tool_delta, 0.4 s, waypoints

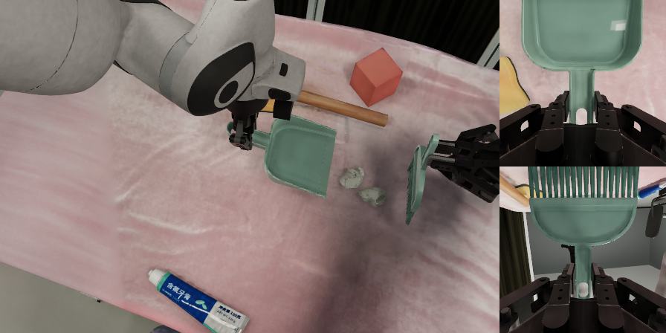R 295 645 369, -97 7 22, -22 -5 -97, 19. L -3 717 453, 3 100 0, -22 1 -98, 28. Camera 840, 0 88 48, 100 0 0

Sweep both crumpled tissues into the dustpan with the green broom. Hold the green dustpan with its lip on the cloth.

R539480498503492494481 L504491564499501503472
